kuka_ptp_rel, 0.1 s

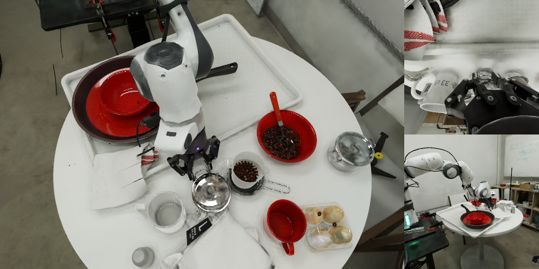R joints -10 72 16 -68 -24 159 4, 819 34 37, 36 6 -93, -18 98 0, 44. Camera 1028 -34 688, -43 15 -89, 31 95 1

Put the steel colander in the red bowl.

PTP_REL {A1 0.14, A2 0.51, A3 0.12, A4 1.02, A5 0.14, A6 -0.48, A7 -0.23}
GRIP(44.4)
